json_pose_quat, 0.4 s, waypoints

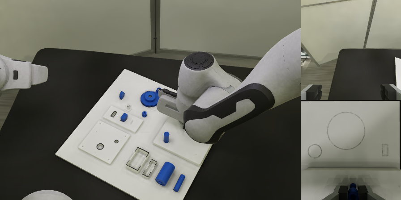R 487 5 43, 0 0 -100, -40 -91 0, 12. L 517 481 211, 71 0 -71, 0 -100 0, 75. Camera -125 64 955, 61 5 -79, 9 -100 0
{"right": {"position": [0.487, 0.005, 0.043], "rotation": [0.000, 0.978, -0.207, 0.002], "gripper": 0.012}, "left": {"position": [0.517, 0.481, 0.211], "rotation": [0.000, 0.924, -0.002, 0.382], "gripper": 0.075}}

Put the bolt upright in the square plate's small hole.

{"right": {"position": [0.487, 0.008, 0.080], "rotation": [-0.001, 0.978, -0.209, 0.001], "gripper": 0.000}, "left": {"rotation": [0.002, 0.924, -0.003, 0.383], "gripper": 0.078}}
